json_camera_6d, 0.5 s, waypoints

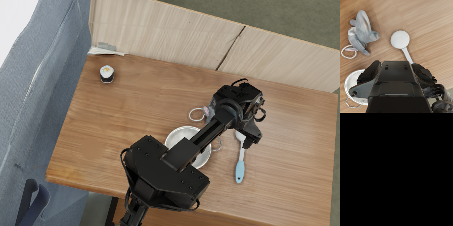R 133 42 874, 0 45 89, 79 54 -28, 55. Camera 883, 0 -42 -91
{"arm": {"position": [0.133, 0.042, 0.874], "rotation": [0.608, -0.707, 0.361, 0.794, 0.541, -0.277], "gripper": 0.055}}

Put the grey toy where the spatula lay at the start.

{"arm": {"position": [0.095, -0.019, 0.914], "rotation": [0.896, -0.404, 0.185, 0.444, 0.814, -0.373], "gripper": 0.056}}
